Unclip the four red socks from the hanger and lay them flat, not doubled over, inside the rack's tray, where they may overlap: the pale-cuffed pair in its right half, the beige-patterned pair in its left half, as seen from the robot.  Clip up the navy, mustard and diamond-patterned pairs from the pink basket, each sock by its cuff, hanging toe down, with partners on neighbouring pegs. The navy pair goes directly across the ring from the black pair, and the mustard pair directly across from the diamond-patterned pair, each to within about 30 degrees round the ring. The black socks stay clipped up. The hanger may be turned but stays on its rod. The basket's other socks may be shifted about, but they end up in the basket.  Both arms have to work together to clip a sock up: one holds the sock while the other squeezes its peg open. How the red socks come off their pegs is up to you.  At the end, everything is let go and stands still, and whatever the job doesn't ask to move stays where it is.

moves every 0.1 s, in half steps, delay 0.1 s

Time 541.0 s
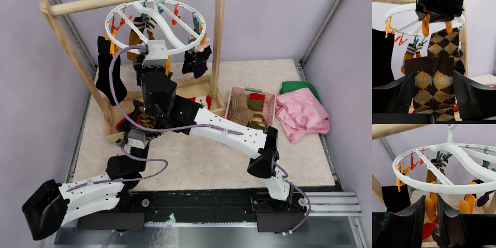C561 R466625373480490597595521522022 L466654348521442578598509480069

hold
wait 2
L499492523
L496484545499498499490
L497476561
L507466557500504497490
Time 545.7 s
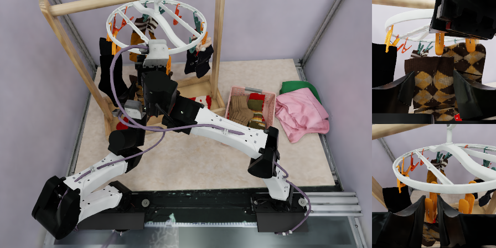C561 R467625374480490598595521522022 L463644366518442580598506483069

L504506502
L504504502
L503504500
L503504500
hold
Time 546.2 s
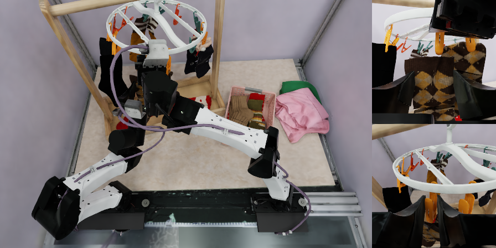C561 R467625374480490598595521522022 L463644366518443580598507483069

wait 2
L501502501
L503502506
L501502504
L501502504
L501494507
L503488509
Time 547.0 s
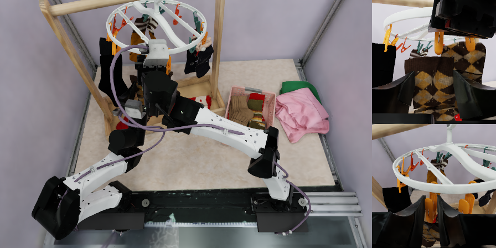C561 R467625374480490598595521522022 L463644366519443580598507482069

L503484509
L503478509
L501480507
R497500497 L500482503
R496500496 L499484501
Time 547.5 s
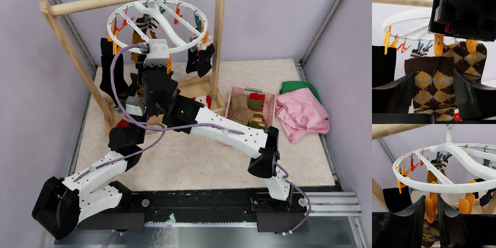C561 R467625374481490598596521521022 L464643368519445581598508482069

R497500497 L500486500
R497500497 L500486500
R497500497 L500486500
R497500497 L499486499
R497500497 L499486499
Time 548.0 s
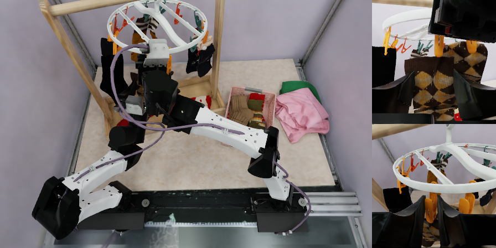C561 R467625374481490598596521521022 L464643368519445581598508483069

R497500497 L500488497
R497502497 L500490497
R497502497 L500492497
R497502497 L500494497
R497502497 L500494497
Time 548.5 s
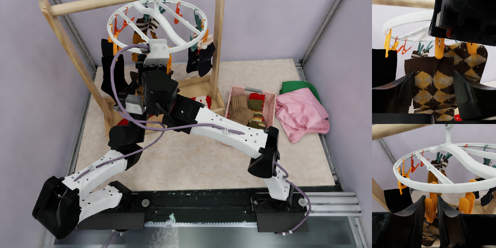C561 R467625374481490598595521521022 L464642368519445581598507483069

R497502497 L499494496
L499494496
L500496497
L499496499
hold
L500506500
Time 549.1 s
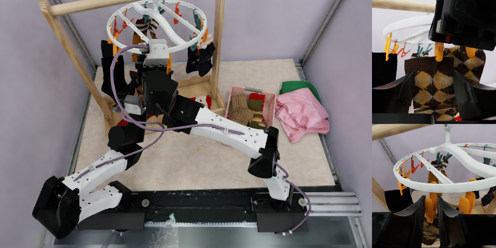C561 R467625374480490597595521522022 L464641368519443580598507482069

L500508503
L500508503
L500510503
L500508503
L500508503
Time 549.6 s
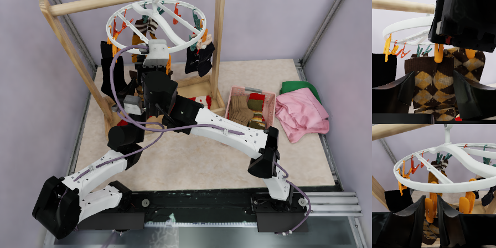C561 R467625373480490597595521522022 L464640367518442579598506482069

L501502504
L501496504
L503488506
L503482506
L503486506
R504498502 L503500506494498503490
R506498503 L501504504494498503490
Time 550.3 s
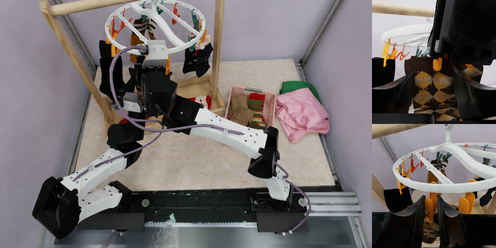C561 R466625373479490597595521523022 L464638368518442579598506482069

R504498502 L501504504494498503490
R504498502 L501506504
R504498502 L501506504
R504498502 L500506503
R504498502 L498506504
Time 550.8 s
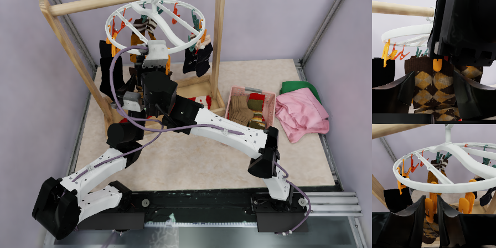C561 R466625374479490597595521522022 L464637368519443580598507482069

R504498502 L498506504
R504498502 L497506503
R504498502 L497506503
L497506503
R503498500 L497506503
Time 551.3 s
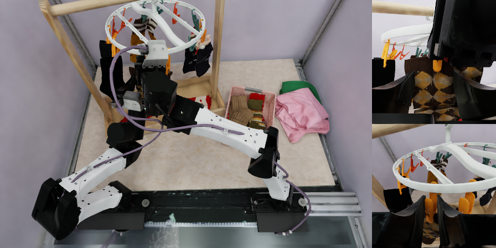C561 R466626374479490597595520522022 L464637368519443580598507482069

R500496500500498500514 L499506501
R496496498500494500500 L499504501
R493496498500484500516 L499504501
R493496498500476500506 L497496497
R496496498500480500500 L499494496
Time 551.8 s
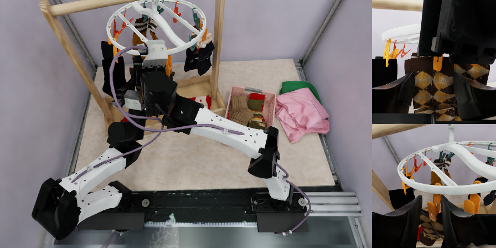C561 R465625373476490596594521526038 L464639369518445582598507483069

R500496497500486500500 L502494496
R499500499500492500500 L500494497
R500506503 L500494497
R500512503 L500500497
R500518503 L502506496
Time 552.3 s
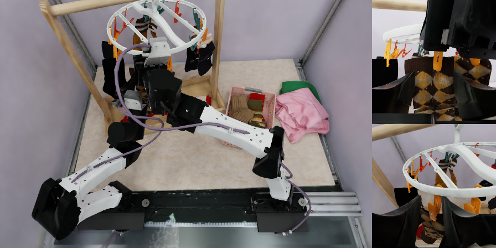C561 R465624373469489595592521533040 L464639369518445582598507483069

R500522503 L502512496
R503520503 L500516497
R506508503 L500516497
R508498503 L500512497
R511488503500504506500 L502510496
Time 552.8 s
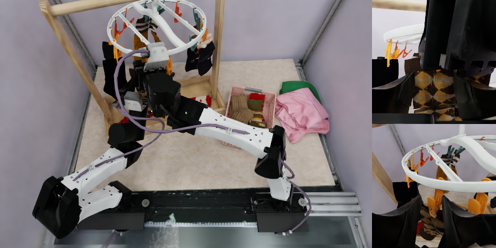C561 R464629373466491594592519535040 L464640369517444581598506483069

R513488505500504506500 L503510497
R513488505500504506500 L501510499
R513488505501506504500 L500510497
R511488503501504504500 L501512499
R510488502 L504512499
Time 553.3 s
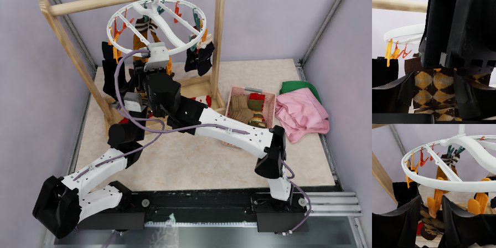C561 R464629373466491594592520535040 L463639369517443581598506483069

R510490502 L503510500
R507492502 L503508503
R504498502 L503508503
L506508503
R500506500 L506508503
